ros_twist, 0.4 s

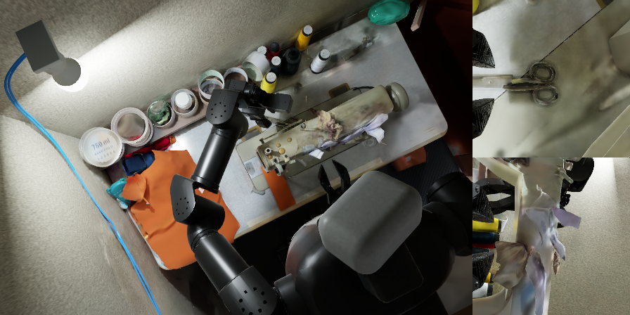R 188 -126 108, 91 5 41, 0 -99 11, 33. L 411 -43 52, -29 -32 -90, -74 67 0, 33. Camera 248 165 1269, 8 -4 -100, -44 -90 0

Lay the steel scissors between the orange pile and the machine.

right_twist: {linear: {x: 0.000, y: 0.000, z: 0.000}, angular: {x: 0.00, y: 0.00, z: 0.00}}
right_gripper: {position: 0.033}
left_twist: {linear: {x: -0.010, y: -0.014, z: -0.037}, angular: {x: 0.00, y: 0.00, z: 0.00}}
left_gripper: {position: 0.034}
